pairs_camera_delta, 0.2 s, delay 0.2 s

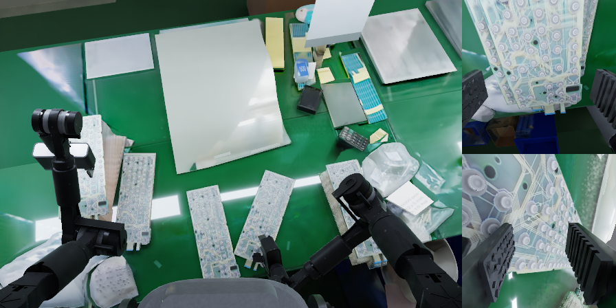R 112 309 1432, -21 -39 90, -17 -89 -42, 39. L -461 55 1229, -3 48 88, 100 1 3, 80. Camera 1454, 1 -44 -90

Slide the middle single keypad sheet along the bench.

R: position x=+6 y=+22 z=-9 rotation rx=-0.7 ry=-0.1 rz=+0.0 grip=+2 | L: position x=+0 y=+0 z=+0 rotation rx=+0.0 ry=+0.0 rz=+0.1
